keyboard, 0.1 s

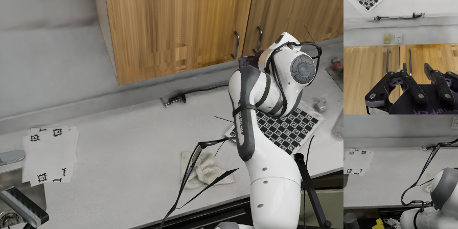R 251 888 979, -19 60 78, -97 0 -24, 45. Camera 1514, 0 77 64, 100 0 0

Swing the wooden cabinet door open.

> d1 r2 w1
